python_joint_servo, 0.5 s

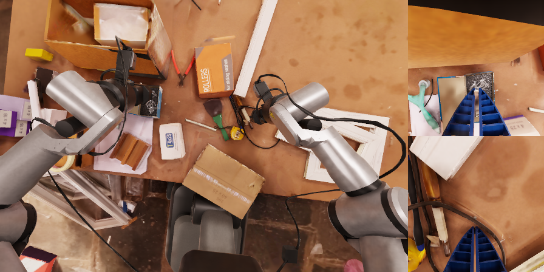R joints -60 -25 56 -51 123 -70 97, 445 -143 12, 7 1 -100, 48 -88 2, 2. L joints -50 64 -55 -89 -121 -60 -128, 485 298 124, 37 -1 -93, -3 -100 0, 5. Camera 356 73 728, -3 0 -100, 8 -100 0
right.servo_j([-1.044, -0.437, 0.981, -0.887, 2.143, -1.222, 1.692])
right.gripper.move(0.002)
left.servo_j([-0.874, 1.117, -0.951, -1.554, -2.107, -1.053, -2.237])
left.gripper.move(0.005)

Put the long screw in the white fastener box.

right.servo_j([-1.016, -0.533, 0.983, -1.131, 2.152, -1.316, 1.817])
right.gripper.move(0.000)
left.servo_j([-0.640, 1.131, -0.924, -1.724, -2.441, -0.904, -2.457])
left.gripper.move(0.000)
